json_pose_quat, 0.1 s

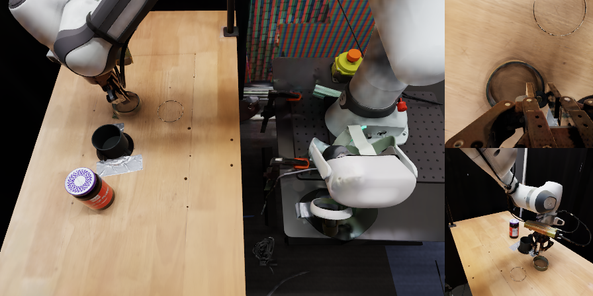R 644 -12 75, -20 -9 -98, -42 91 0, 19. Camera 326 463 725, 4 -45 -89, -100 -7 -1
{"arm": {"position": [0.644, -0.012, 0.075], "rotation": [0.108, 0.215, -0.970, 0.022], "gripper": 0.019}}

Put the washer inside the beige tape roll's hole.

{"arm": {"position": [0.653, -0.026, 0.066], "rotation": [0.120, 0.216, -0.969, 0.028], "gripper": 0.000}}
